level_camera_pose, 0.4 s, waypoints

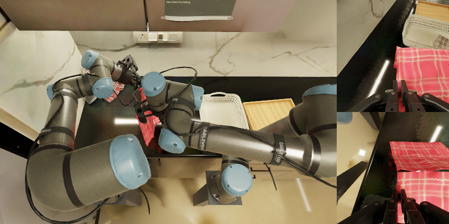R -22 744 391, 5 99 11, -38 -8 92, 9. L -112 745 591, 64 74 20, 36 -6 -93, 9. Camera 996, 1 86 50, 100 -1 0
R494686348505599511462492592009 L472686398564574520536494407009

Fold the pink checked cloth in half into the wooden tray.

R499681348508599513457491590000 L474681397565572523539493408000
